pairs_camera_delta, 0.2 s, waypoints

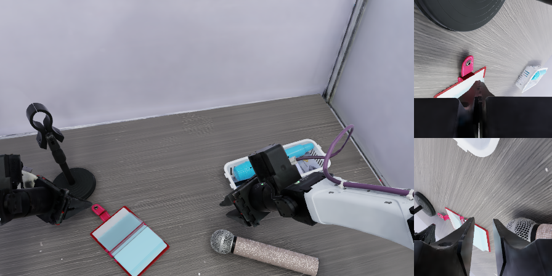R 51 154 766, -36 18 92, 52 85 4, 21. L -286 151 797, 37 6 93, 38 -92 -9, 0. Camera 741, 1 -68 -73

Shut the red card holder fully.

R: position x=-61 y=+18 z=-40 rotation rx=+10.9 ry=-10.7 rz=-8.3 grip=+7 | L: position x=+3 y=+2 z=+14
